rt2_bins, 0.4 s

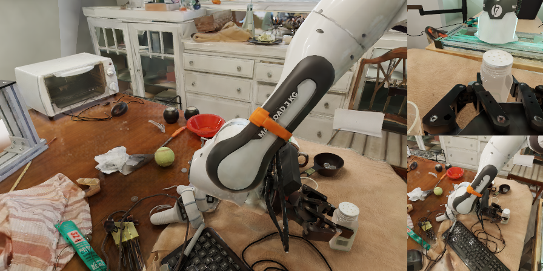R 323 50 75, -91 -31 -28, -32 95 0, 44. Camera 371 526 523, 46 -73 -51, -85 -52 -2

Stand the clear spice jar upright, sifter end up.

0 128 128 128 128 128 128 229
